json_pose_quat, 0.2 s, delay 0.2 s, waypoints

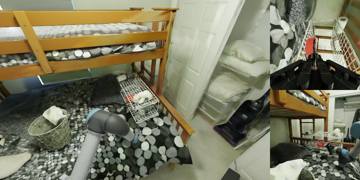R 718 266 226, 95 29 -8, 5 9 99, 7. Camera 29 -232 1075, 70 40 -60, 49 -87 0
{"arm": {"position": [0.718, 0.266, 0.226], "rotation": [0.425, 0.416, 0.604, 0.530], "gripper": 0.007}}

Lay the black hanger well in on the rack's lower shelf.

{"arm": {"position": [0.720, 0.263, 0.184], "rotation": [0.396, 0.442, 0.638, 0.491], "gripper": 0.035}}
